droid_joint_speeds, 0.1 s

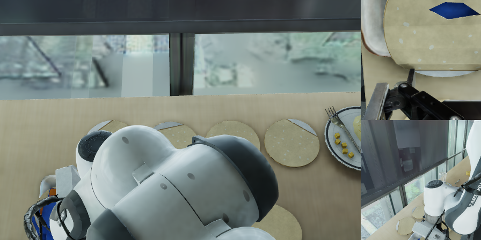R joints 39 52 -4 -110 8 163 110, 487 331 10, 2 2 -100, 99 14 2, 89. Camera -10 190 1211, 53 0 -85, -1 -100 0

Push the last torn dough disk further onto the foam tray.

[0.05, 0.04, 0.00, 0.11, 0.00, -0.07, 0.06, 0.00]
